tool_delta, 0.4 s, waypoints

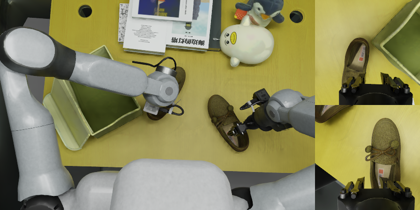R 271 1223 108, -30 94 -16, 83 34 44, 38. L -22 1162 245, -10 98 15, -95 -14 29, 37. Camera 1338, 0 99 17, 100 0 0

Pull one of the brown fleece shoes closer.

R500500500500500500501 L520475558495494524501
